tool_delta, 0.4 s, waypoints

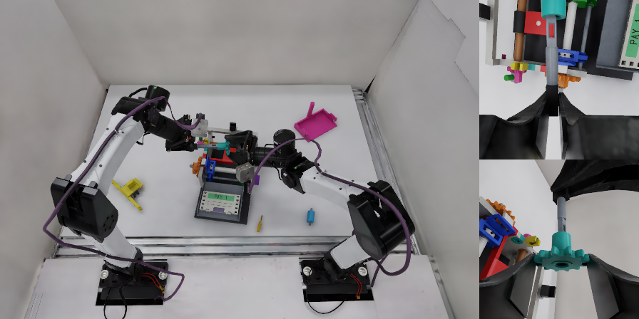R -34 723 491, -98 13 18, -6 -93 36, 56. L -146 729 499, 66 74 12, 0 15 -99, 12. Camera 946, 0 85 53, 100 0 0

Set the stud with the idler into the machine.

R496500499500498501459 L497502500499499499488
